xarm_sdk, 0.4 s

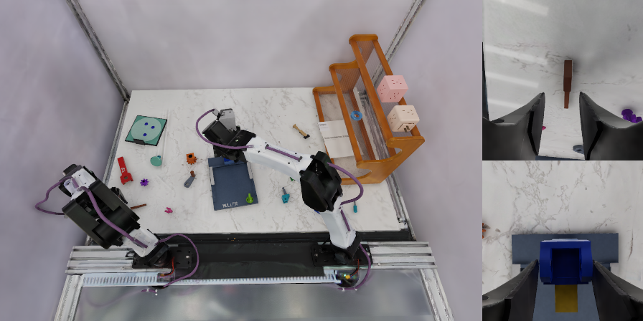R 370 84 122, 72 12 -69, 15 -99 -1, 50. L 167 462 43, -5 2 -100, 95 31 -4, 33. Camera -167 28 953, 50 0 -87, -1 -100 -1
right.set_servo_cartesian([369.9, 83.6, 122.4, -179.5, -46.5, 8.5])
right.set_gripper_position(496)
left.set_servo_cartesian([166.9, 461.6, 43.3, -177.7, -1.9, 107.8])
left.set_gripper_position(327)

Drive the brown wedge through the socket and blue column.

right.set_servo_cartesian([369.9, 83.6, 122.3, -179.5, -46.5, 8.5])
right.set_gripper_position(500)
left.set_servo_cartesian([171.6, 469.6, 51.5, -179.0, 6.3, 107.4])
left.set_gripper_position(322)
